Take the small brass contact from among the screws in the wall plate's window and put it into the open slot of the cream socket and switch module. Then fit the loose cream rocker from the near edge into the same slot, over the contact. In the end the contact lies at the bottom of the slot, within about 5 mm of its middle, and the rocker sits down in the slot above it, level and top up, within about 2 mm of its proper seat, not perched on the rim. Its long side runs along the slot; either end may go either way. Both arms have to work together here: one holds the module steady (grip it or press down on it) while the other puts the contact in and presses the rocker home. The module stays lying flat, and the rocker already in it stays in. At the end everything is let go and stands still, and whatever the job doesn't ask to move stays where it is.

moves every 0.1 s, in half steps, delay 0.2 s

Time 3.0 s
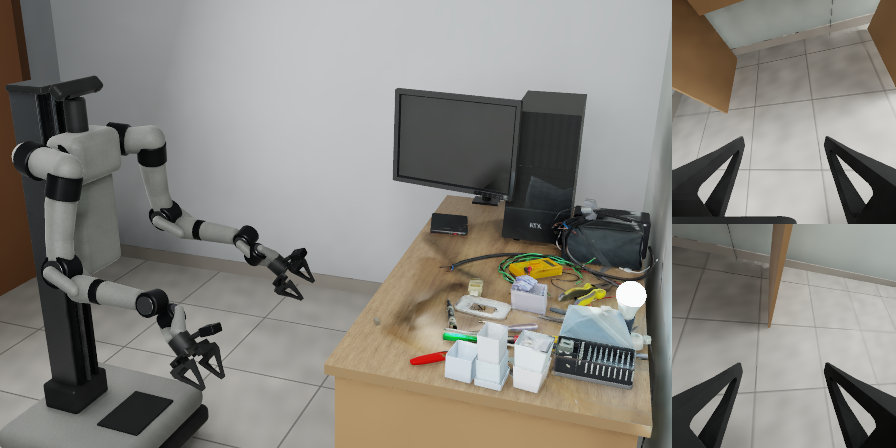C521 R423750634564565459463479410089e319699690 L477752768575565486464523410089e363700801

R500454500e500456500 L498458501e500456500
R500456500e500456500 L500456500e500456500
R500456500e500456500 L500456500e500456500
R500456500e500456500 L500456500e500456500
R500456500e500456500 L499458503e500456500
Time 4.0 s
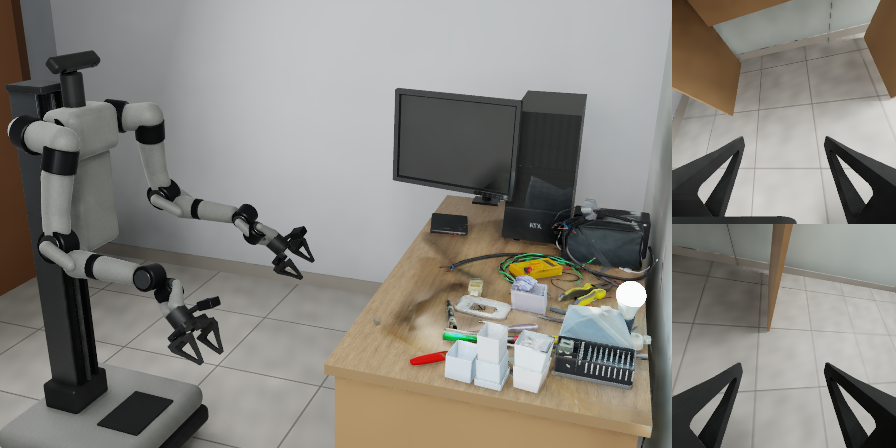C521 R423733634564565459463479410089e319682690 L477734768575565486464523410089e363682801

R501456502e500456500 L499456503e500456500
R500458500e500456500 L498458501e500456500
R500456500e500456500 L500456500e500456500
R500454500e500456500 L500456500e500456500
R500454500e500456500 L500456500e500456500
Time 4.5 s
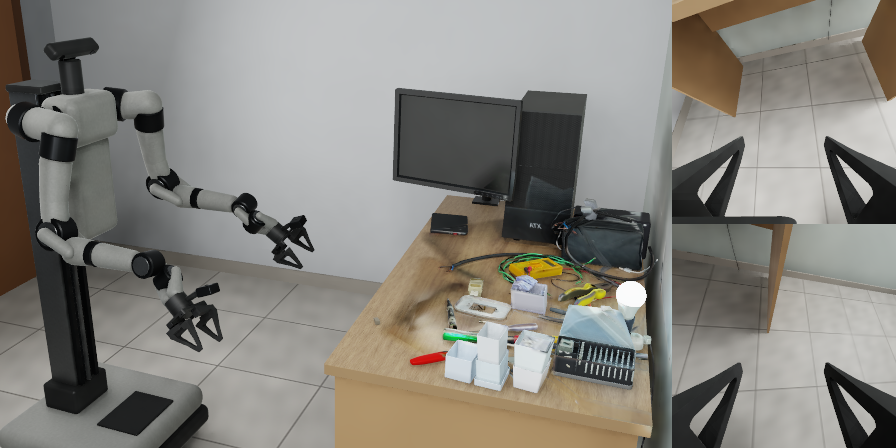C521 R423724634564565459463479410089e319673690 L477726768575565486464523410089e363673801

R500456500e500456500 L498458501e500456500
R500468500e500466500 L498468501e500466500
R500482500e500480500 L500480500e500480500
R498492501e500490500 L500492500e499490498
R500496500e500494500 L501496502e500494500
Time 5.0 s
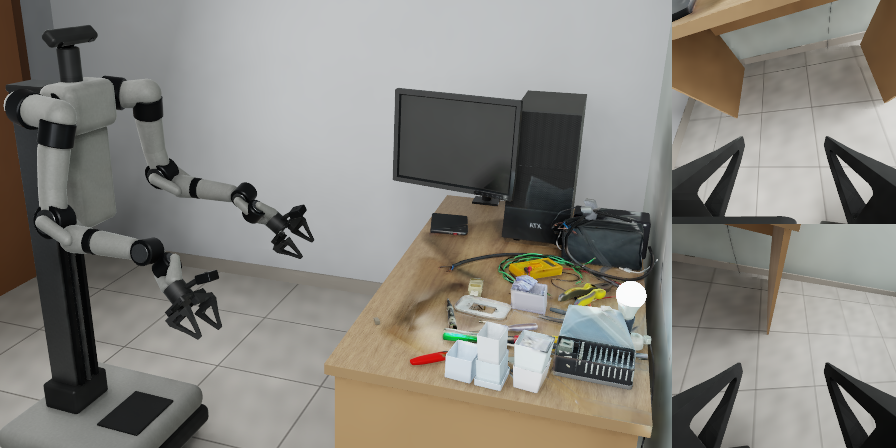C521 R423716634564565459463479410089e319665689 L477718768575565486464523410089e363666801

Re501494502 Le499494498
Re501494502 Le499494498
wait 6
R496490521500488504495 L485492489496516502500
R491482541502476510495 L467484477494532502500
R490476549501470513495 L456486477495538504495
R483486548502470514495 L452494477496538506495
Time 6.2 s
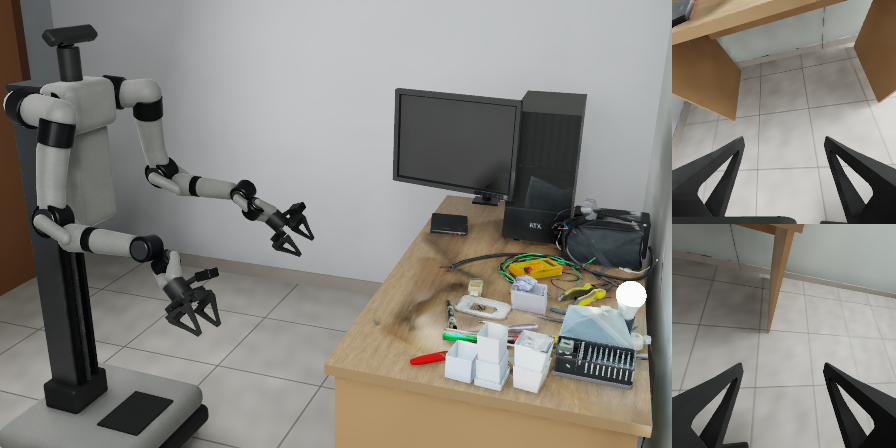C521 R423714636564566462468478408086e317665688 L476715767574564480458521412089e363665803

R482488551501470513495 L454492478496538506495
R484486550501470513495 L455486475495540504495
R484486550502470514495 L455484475495540504495
R485484547500472515495 L453488476495540504495
R488474546498472512495 L455488475493540505495
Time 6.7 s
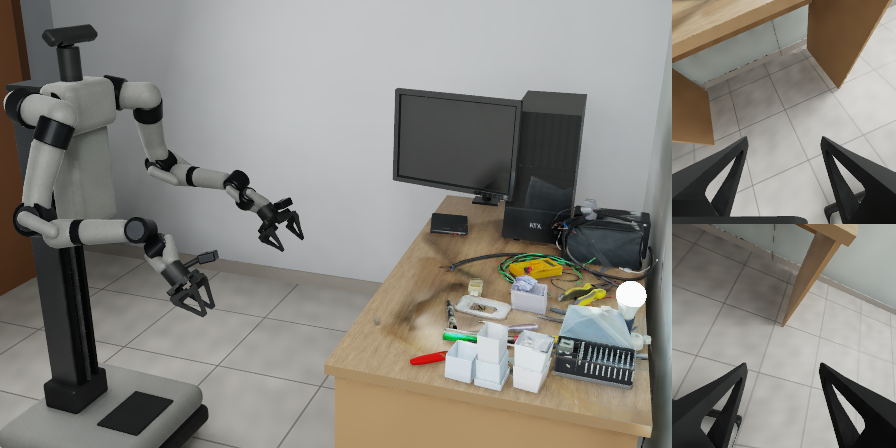C521 R420709649564574479495477403077e310661680 L466711760560565454430515430080e360662818

R491470547500470511495 L455488473493538505495
R488474546501470513495 L455486473495538504495
R488476544501470513495 L452484472493540505495
R490474545500470511495 L453484476493540505495
R488476544498470512495 L458484476495538504495
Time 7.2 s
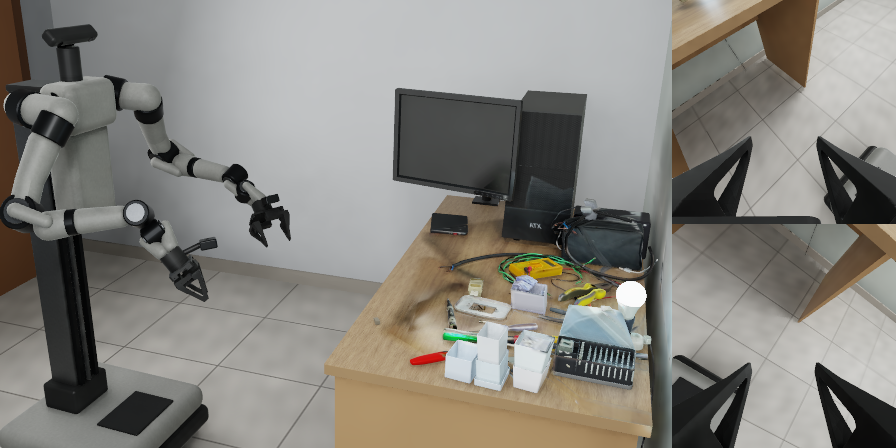C521 R417705661558581496522479405067e307653671 L455707753538563433410509457071e360657827

R488474546498470512495 L457484474495538504495
R489474541499470513495 L460480475495538504495
R491472541498472512495 L462482481495538504495
R492470538498472512495 L462486481493538505495
R490472543498470512495 L462486481493538505495
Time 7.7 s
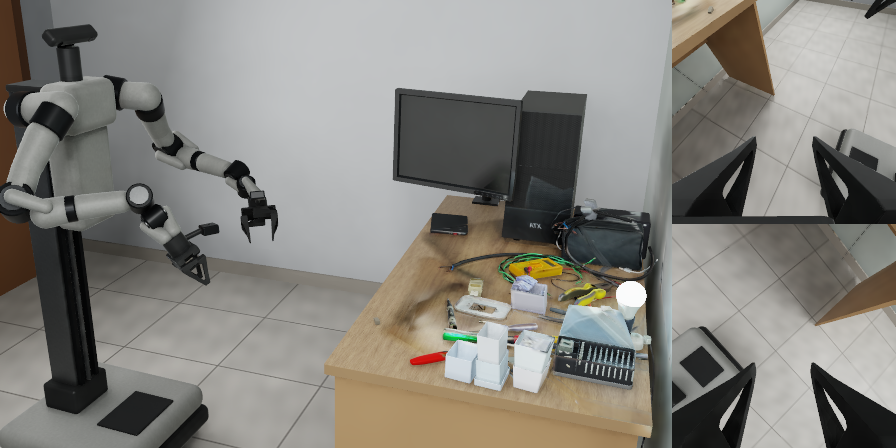C521 R414700674548587511548485413058e309643662 L443702746510560421401504490061e363652831

R491472541498470512495 L461484479495538504495
R492470540499472509495 L464482480495538504495
R492470540499472509495 L466480479494538502495
R492474538497472510495 L469484482494534502495
R494476533499476507495 L472484479494528502495
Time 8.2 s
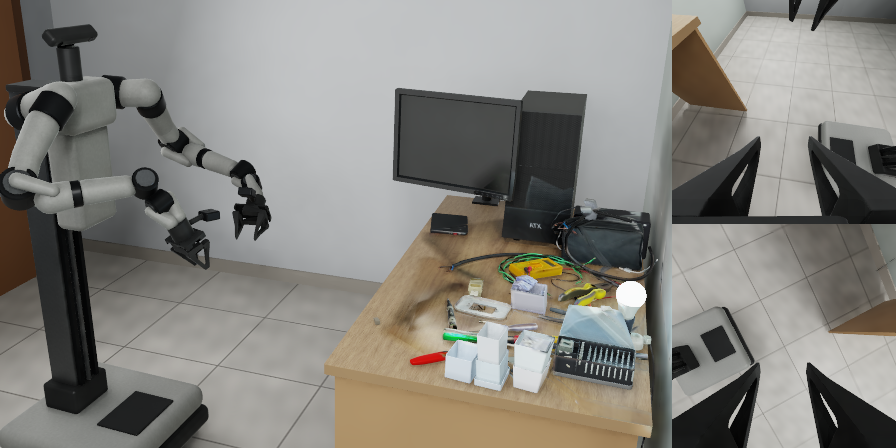C521 R411695686534591522569492428049e314634658 L432698741480556419403501525052e369649830

R499478524498482505495 L479490485497522503500
R499488513499490503495 L488494492498514501500
R498492512500490504495 L491496493498510501495
R497492514500490504495 L489496494498512501495
R500490515499490503495 L486496493499514503500
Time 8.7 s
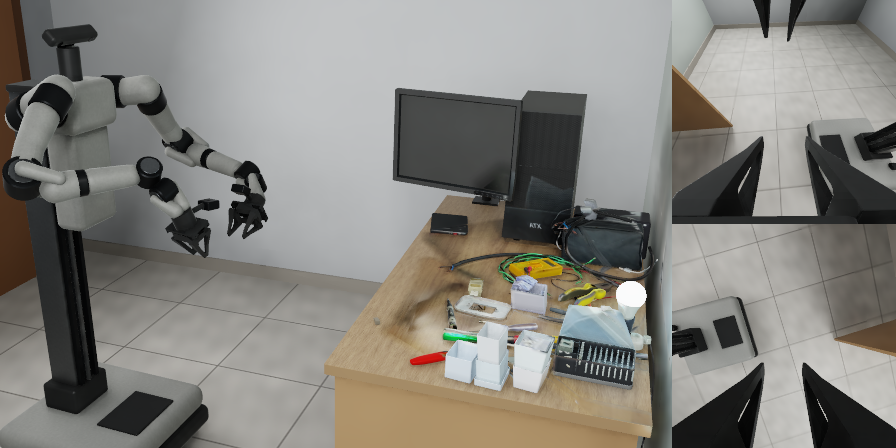C521 R409691693525593527580496440040e318627656 L426695737463552423410500543045e372648827

R502490514501490502495 L491494493498512501500
R499490518501490502495 L491496493498510501500
R499490513499490503495 L489498494498510501500
R499492513499492503495 L489498494499510503500e516484496
R503494507500496500495 L495498498501506502500e514484498
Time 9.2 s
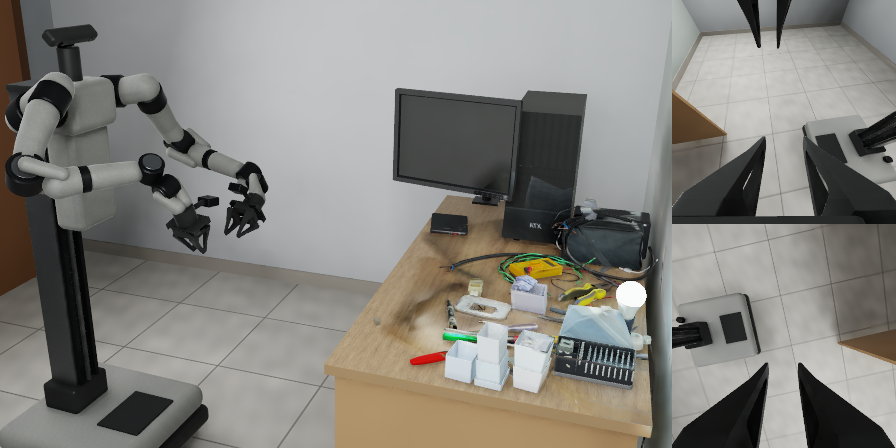C521 R408689696520594529584499446030e320625656 L423694735455551426415501552041e374648825

R502498504500498500495 L504496500
R501500502500498500495 L507500506
R501500502500498500495 L506500504
R501500502500498500495 L506500504
L506500504
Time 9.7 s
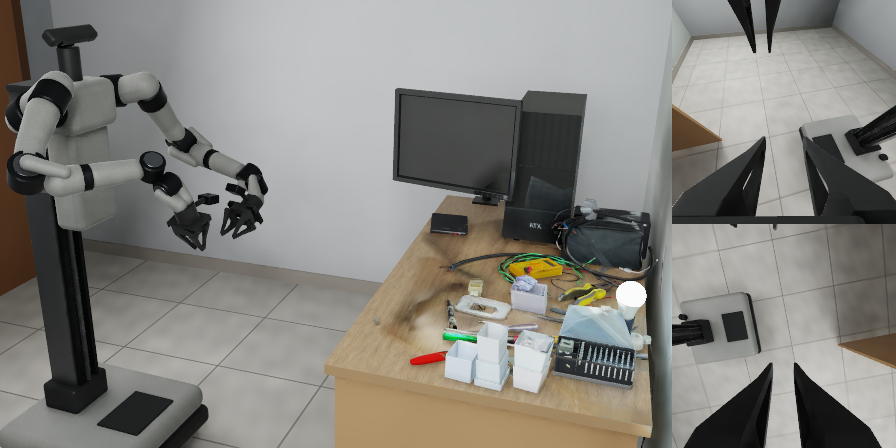C521 R409689698519594529585499448021e320624656 L421694734451550428417500556041e376647824

L506500504
L503498503
hold
hold
B505499502
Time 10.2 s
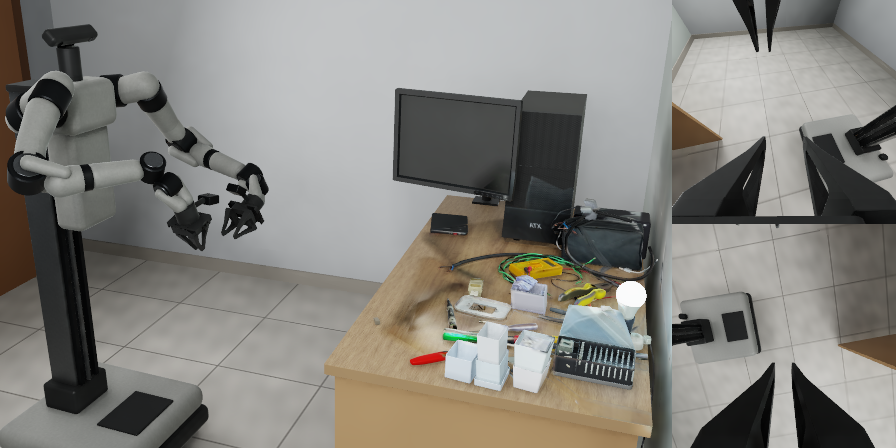C521 R409689698518594529586499449018e321624656 L422694734452550428417499555041e376646824

B510498503
B515498504
B518497503
B519496503
B519496503
B519496503
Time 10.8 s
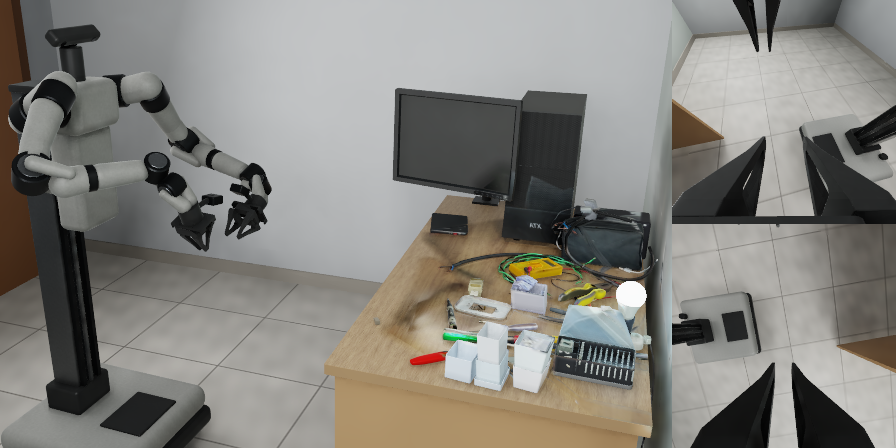C521 R412689697518594529586499449018e324624654 L425694733452550428416500555041e378646823

B519496504
B519496504
B519496504
B519496503
B519496503
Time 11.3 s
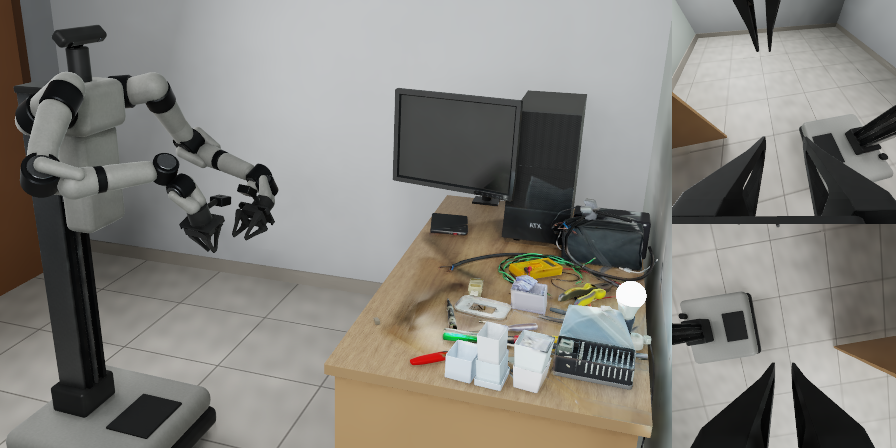C521 R418689695518594529587499450018e330624651 L430694731453550427416500554041e383646821

B519496503
B519496503
B518496504
B518496504
B518496503
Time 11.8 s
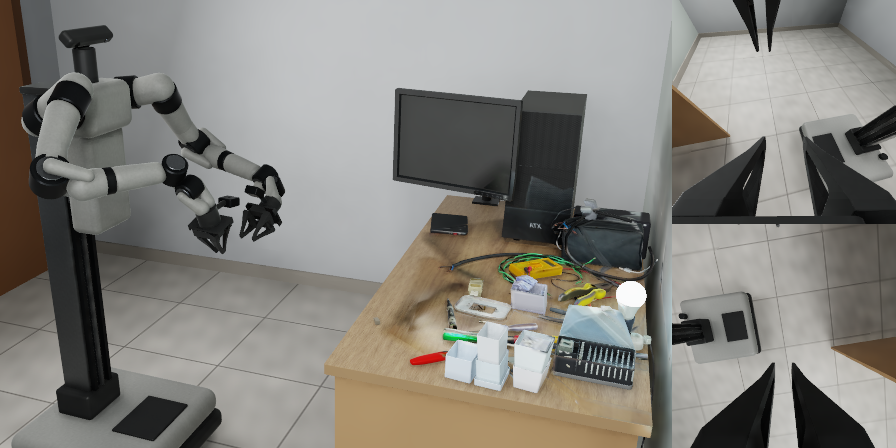C521 R423689692518594530587499451018e336624648 L436694729454550427415500553041e387646818

B519496503
B519496503
B519496504
B519496504
B519496503
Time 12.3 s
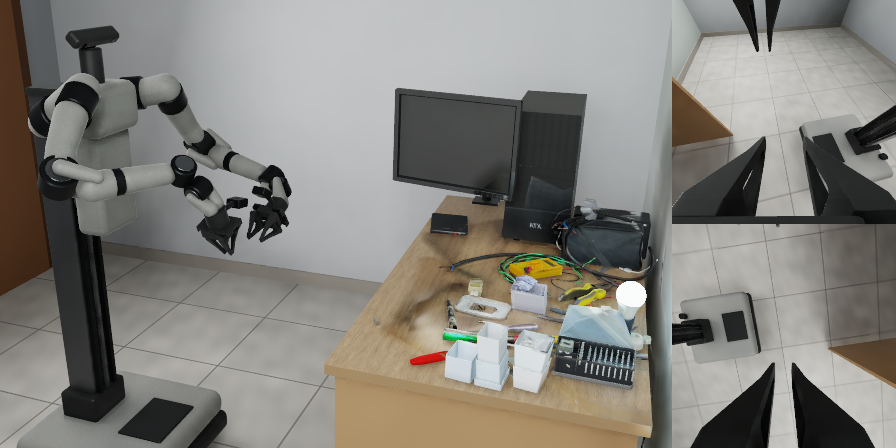C521 R429689690517594530588499452018e343624646 L441694727454550426415500552041e392646816

B519496503
B519496503
B519496503
B519496504
B519496504
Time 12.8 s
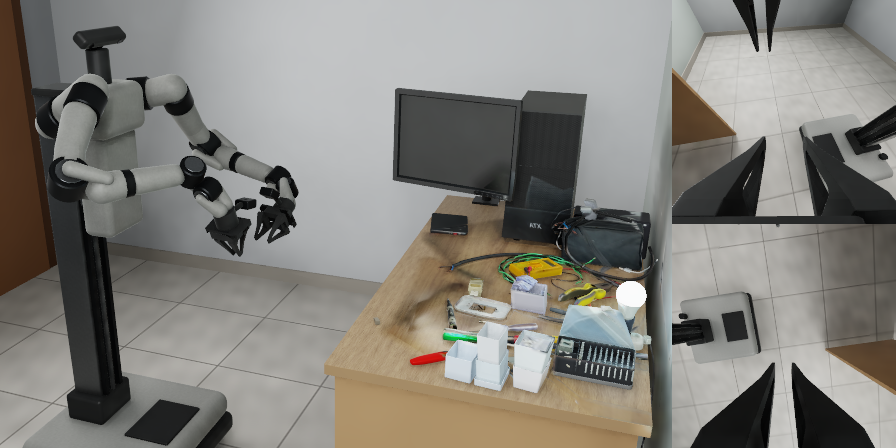C521 R435689688517594530588499452018e349624643 L447694725455550426414500552041e397646813

B519496504
B519496503
B519496503
B519496503
B519496504
